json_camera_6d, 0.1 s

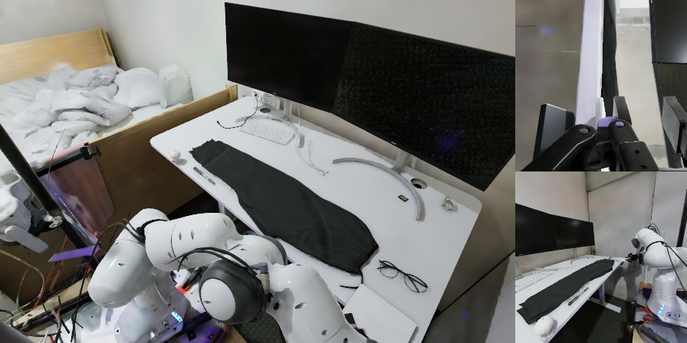R 232 388 675, -10 -63 77, 0 -77 -63, 29. Camera 773, 0 -75 -66
{"arm": {"position": [0.232, 0.388, 0.675], "rotation": [-0.995, 0.063, -0.076, -0.001, -0.773, -0.634], "gripper": 0.029}}

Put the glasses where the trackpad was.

{"arm": {"position": [0.261, 0.332, 0.673], "rotation": [-0.998, 0.036, -0.053, -0.008, -0.891, -0.455], "gripper": 0.039}}
